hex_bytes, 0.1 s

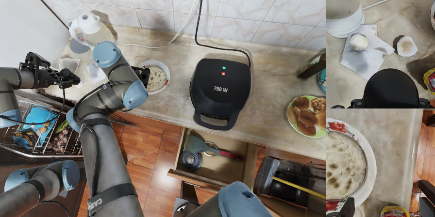R -206 663 264, 1 100 2, -17 2 -99, 87. L -509 614 324, 28 87 41, 83 0 -57, 48. Camera 814, -12 96 26, 99 13 0

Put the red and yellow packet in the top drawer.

56787482E7E47F47D7001800800800800800800E90
